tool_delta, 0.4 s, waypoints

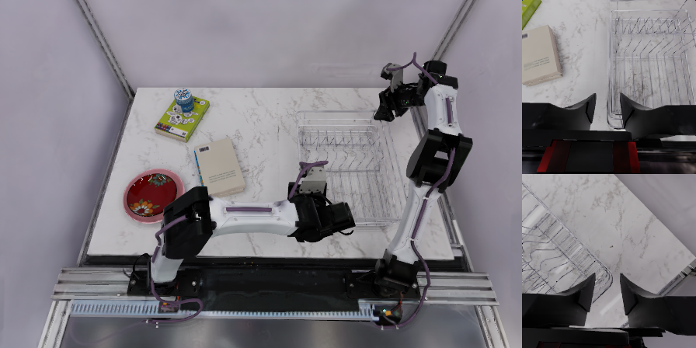R 395 807 715, -53 68 50, 71 4 70, 47. L 106 795 388, 0 49 87, 100 2 -1, 49. Camera 928, -1 86 51, 100 2 0

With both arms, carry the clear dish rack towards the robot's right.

R489506514498501497458 L476499514501500499459
